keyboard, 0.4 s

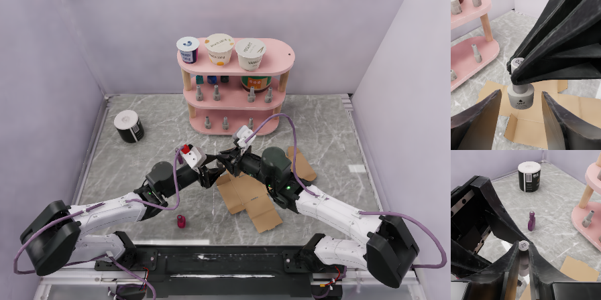R -19 702 439, -83 4 56, 56 0 83, 12. L -26 747 437, 83 -2 56, 56 -1 -83, 49. Camera 966, 0 84 54, 100 0 0

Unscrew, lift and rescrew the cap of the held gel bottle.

R> x12 L> w1
